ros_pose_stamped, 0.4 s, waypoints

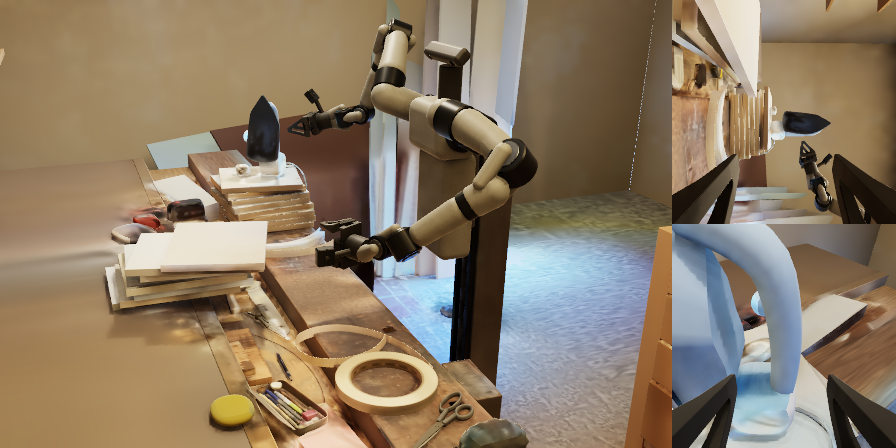R 219 -631 366, 80 -54 -26, -56 -83 0, 57. L 367 121 272, 43 -90 0, 1 0 100, 59. Camera 905 1704 913, -32 -88 -34, -94 34 0
right_pose: {position: {x: 0.2194, y: -0.6306, z: 0.3661}, orientation: {x: 0.759, y: -0.232, z: 0.581, w: 0.179}}
right_gripper: {position: 0.0573}
left_pose: {position: {x: 0.3671, y: 0.1213, z: 0.2717}, orientation: {x: 0.689, y: 0.157, z: 0.153, w: 0.691}}
left_gripper: {position: 0.0591}

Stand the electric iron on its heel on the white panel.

right_pose: {position: {x: 0.2192, y: -0.6363, z: 0.3694}, orientation: {x: 0.756, y: -0.236, z: 0.582, w: 0.182}}
right_gripper: {position: 0.0583}
left_pose: {position: {x: 0.3671, y: 0.1210, z: 0.2719}, orientation: {x: 0.689, y: 0.155, z: 0.154, w: 0.691}}
left_gripper: {position: 0.0596}
